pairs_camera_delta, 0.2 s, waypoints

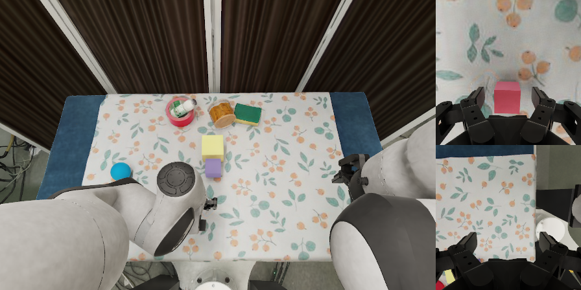R 239 115 454, 3 40 92, -3 92 -40, 85. L -68 189 725, 2 39 92, -100 -3 4, 65. Camera 773, -2 -39 -92

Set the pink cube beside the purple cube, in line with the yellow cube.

L: position x=+3 y=-4 z=+13 rotation rx=+0.0 ry=+0.0 rz=+1.1 grip=-42
